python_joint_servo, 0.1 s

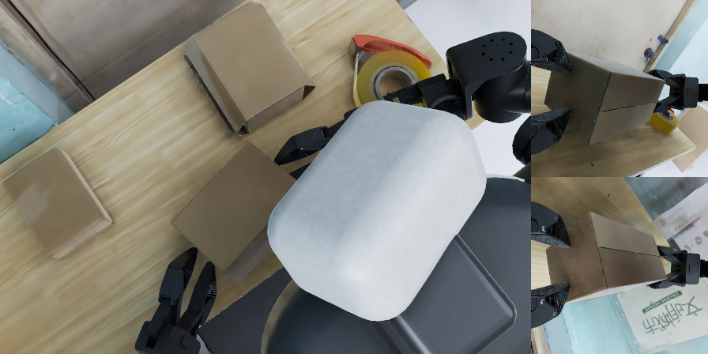R joints 21 -57 24 -116 37 -33 7, 237 -41 134, 28 91 -29, 54 10 83, 45. L joints 55 30 17 -116 -42 -50 -10, 202 150 133, 55 -78 -30, -58 -10 -81, 44. Camera 107 97 1159, 13 -10 -99, -60 -80 0
right.servo_j([0.362, -0.989, 0.419, -2.024, 0.648, -0.577, 0.130])
right.gripper.move(0.045)
left.servo_j([0.959, 0.523, 0.293, -2.017, -0.729, -0.868, -0.181])
left.gripper.move(0.044)

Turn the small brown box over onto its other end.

right.servo_j([0.176, -0.903, 0.453, -1.818, 0.896, -0.881, -0.131])
right.gripper.move(0.043)
left.servo_j([0.852, 0.492, 0.334, -1.938, -1.019, -1.063, 0.122])
